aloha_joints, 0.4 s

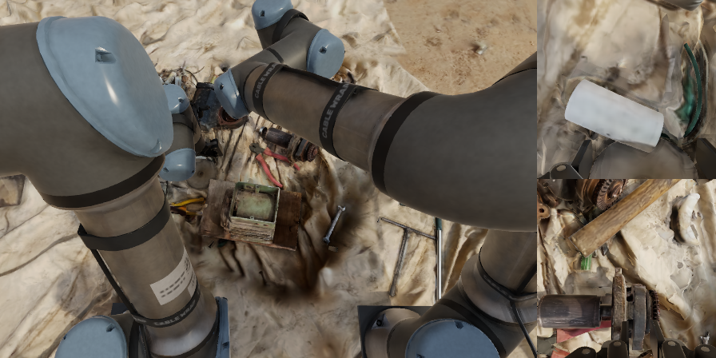R joints -53 -116 -98 -72 83 68, 527 -76 143, -15 -26 -95, -47 -83 30, 21. L joints -80 -121 -129 -21 90 -1, 471 215 -3, 0 0 -100, 17 -98 0, 87. Camera 72 0 853, 38 1 -93, 1 -100 -1
[-1.402, -2.105, -2.246, -0.363, 1.572, -0.010, 1.00, -0.924, -2.030, -1.702, -1.259, 1.457, 1.181, 0.25]

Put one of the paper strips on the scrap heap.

[-1.403, -2.130, -2.253, -0.332, 1.571, -0.012, 1.00, -1.148, -1.905, -1.876, -1.104, 1.461, 0.937, 0.24]
